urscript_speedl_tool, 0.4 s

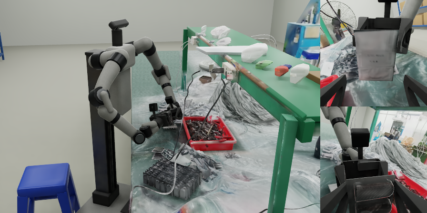R 32 681 1737, 43 -13 89, 84 -30 -45, 57. L 55 721 1772, -25 -5 -97, -93 29 23, 75. Camera 840, 0 34 94, 100 0 0

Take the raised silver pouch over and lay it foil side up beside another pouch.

speedl(in_tool([0.000, 0.000, 0.000, 0.00, 0.00, 0.01]), a=5) # right
rq_move(107) # right
speedl(in_tool([-0.001, 0.004, 0.016, 0.00, -0.02, -0.02]), a=5) # left
rq_move(38) # left
